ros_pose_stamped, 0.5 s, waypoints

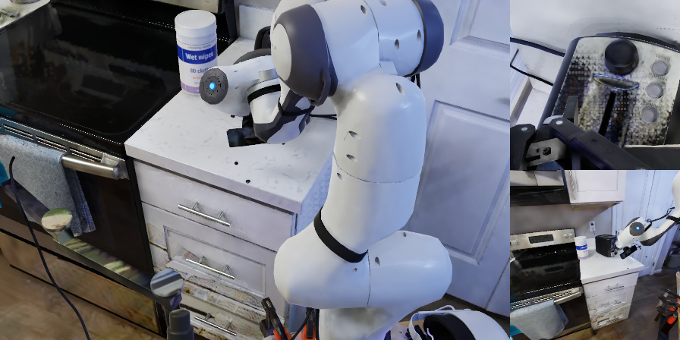R 616 17 78, 62 -48 -62, 36 88 -32, 88. Camera -460 228 840, 74 -11 -66, -14 -99 1
pose: {position: {x: 0.6164, y: 0.0170, z: 0.0776}, orientation: {x: 0.106, y: 0.893, z: -0.226, w: 0.374}}
gripper: {position: 0.0880}

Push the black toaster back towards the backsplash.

pose: {position: {x: 0.6343, y: 0.0008, z: 0.1074}, orientation: {x: 0.106, y: 0.888, z: -0.240, w: 0.377}}
